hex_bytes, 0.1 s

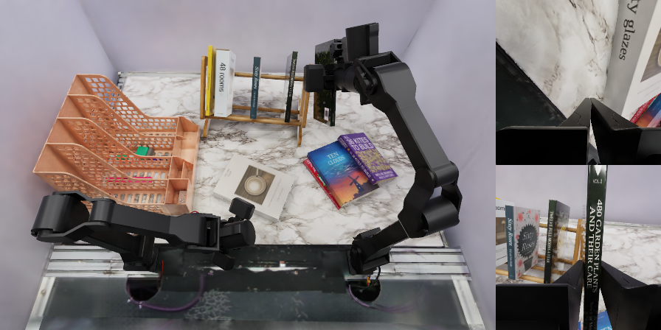R 223 521 572, -8 63 77, 100 1 10, 10. L -3 799 245, 44 81 38, 33 -55 77, 0. Camera 853, 1 87 50, 100 -1 0

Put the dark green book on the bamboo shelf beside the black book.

8027CF80280B80681EFFF800800800800800800FFF
